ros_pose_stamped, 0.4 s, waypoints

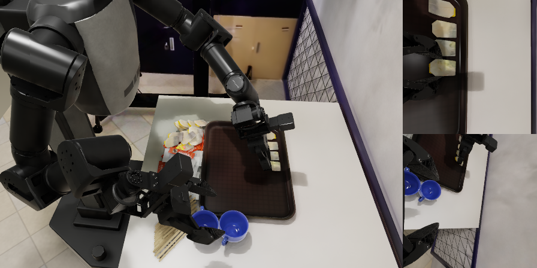R 372 -339 234, 77 22 -60, 27 -96 0, 92. L 529 -15 21, 43 1 -90, 3 -100 0, 40. Camera 360 -681 886, -7 67 -74, 99 11 0
right_pose: {position: {x: 0.3719, y: -0.3386, z: 0.2335}, orientation: {x: -0.887, y: -0.123, z: -0.442, w: 0.061}}
right_gripper: {position: 0.0924}
left_pose: {position: {x: 0.5289, y: -0.0146, z: 0.0210}, orientation: {x: -0.975, y: -0.016, z: -0.220, w: 0.003}}
left_gripper: {position: 0.0396}

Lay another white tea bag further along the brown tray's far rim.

right_pose: {position: {x: 0.3672, y: -0.3010, z: 0.2173}, orientation: {x: -0.892, y: -0.080, z: -0.440, w: 0.072}}
left_pose: {position: {x: 0.5241, y: -0.0144, z: 0.0309}, orientation: {x: -0.975, y: -0.015, z: -0.220, w: 0.003}}
left_gripper: {position: 0.0546}
